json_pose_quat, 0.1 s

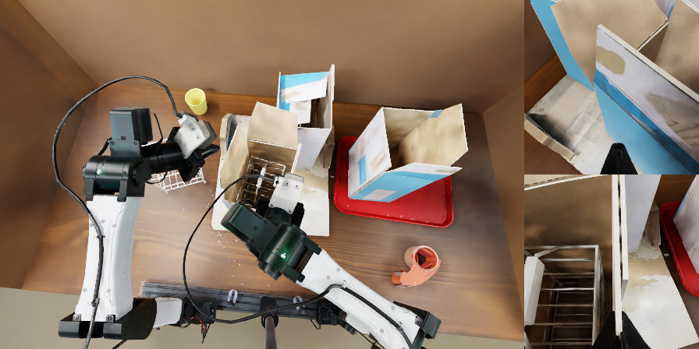R 296 -44 303, 72 -23 -66, -30 -96 1, 2. L 387 123 370, 41 -70 -58, -86 -50 0, 0. Camera 140 9 924, 32 0 -95, 0 -100 0
{"right": {"position": [0.296, -0.044, 0.303], "rotation": [0.064, 0.901, -0.135, 0.408], "gripper": 0.002}, "left": {"position": [0.387, 0.123, 0.370], "rotation": [0.227, 0.770, -0.443, 0.399], "gripper": 0.000}}

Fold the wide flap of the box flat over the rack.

{"right": {"gripper": 0.000}, "left": {"position": [0.384, 0.099, 0.370], "rotation": [0.227, 0.769, -0.459, 0.383]}}
